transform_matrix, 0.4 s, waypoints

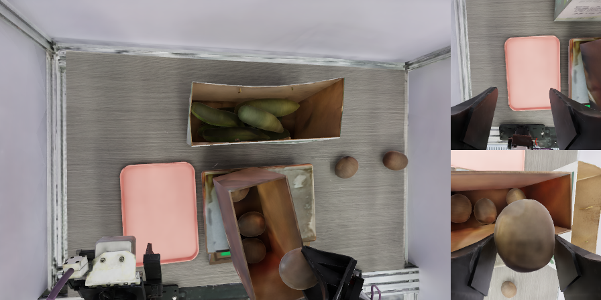R 241 -13 404, 27 70 -66, 88 10 47, 65. L 285 289 380, 66 0 -75, 0 -100 0, 65. Camera 455 204 852, -1 -17 -99, 0 -99 17
right matrix: -0.394 0.878 0.271 0.241 0.705 0.099 0.702 -0.013 0.589 0.468 -0.659 0.404; gripper: 0.065
left matrix: 0.748 -0.004 0.664 0.285 -0.005 -1.000 -0.001 0.289 0.664 -0.002 -0.748 0.380; gripper: 0.065

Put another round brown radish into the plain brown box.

right matrix: -0.308 0.934 0.180 0.256 0.831 0.172 0.528 0.009 0.463 0.313 -0.830 0.321; gripper: 0.025
